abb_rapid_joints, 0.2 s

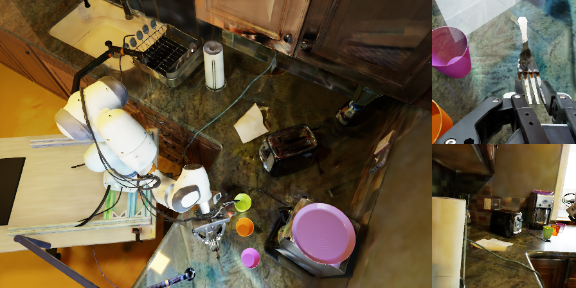R joints -43 -3 0 -145 -93 158 -61, 379 -380 133, 16 -67 -72, -97 -24 1, 26. Camera 388 -532 1287, 2 46 -89, 100 -6 -1
MoveAbsJ [-43.4,-3.0,0.5,-145.5,-93.5,158.5,-61.4], vmax, fine, tool0;
g_MoveTo 26.0;

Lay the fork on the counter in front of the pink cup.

MoveAbsJ [-43.1,5.3,0.8,-141.7,-101.7,157.4,-51.5], vmax, fine, tool0;
g_MoveTo 0.0;
